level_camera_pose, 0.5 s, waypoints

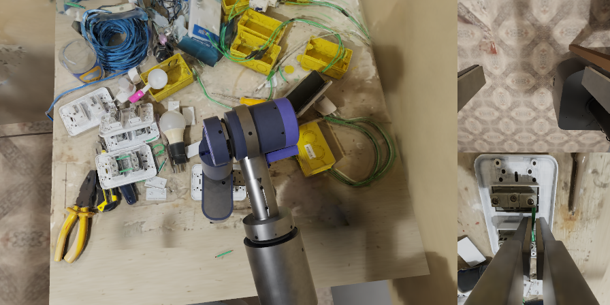R -14 702 125, -1 100 0, 1 0 -100, 3. L -642 596 23, -2 100 -1, 100 2 0, 90. Camera 748, 1 96 27, 100 -1 0
R497676281499600500501500400003 L340649256498600499600502500090

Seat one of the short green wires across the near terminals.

R497676281499600500501500400016 L340649256498600499600502500089
